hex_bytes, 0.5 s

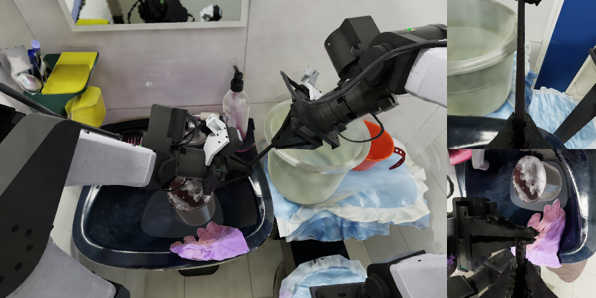R 105 380 314, -62 78 8, 78 62 -2, 7. L 53 454 299, 94 32 7, 13 -17 -98, 6. Camera 667, 1 79 62, 100 -1 0

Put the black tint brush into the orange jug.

7F48007FF800800800FFF7FA7E77F78098047FCFFF
